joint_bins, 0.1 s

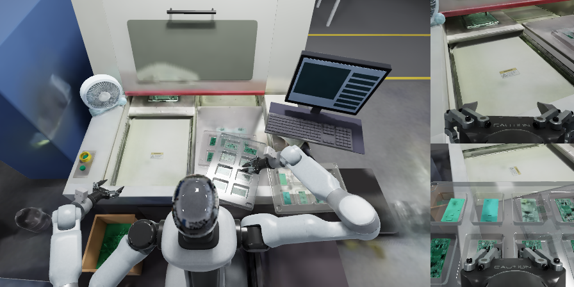R joints -56 -30 18 118 77 -8 -49, 365 -202 178, 20 64 -74, 96 -30 0, 21. L joints 138 -50 -112 -122 -58 29 44, 297 457 148, 76 -28 -59, -36 -93 -3, 101. Camera -192 -49 1239, 56 -1 -83, 0 -100 1

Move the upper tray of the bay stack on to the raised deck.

113 127 144 126 129 128 131 0 128 128 128 128 128 128 128 255
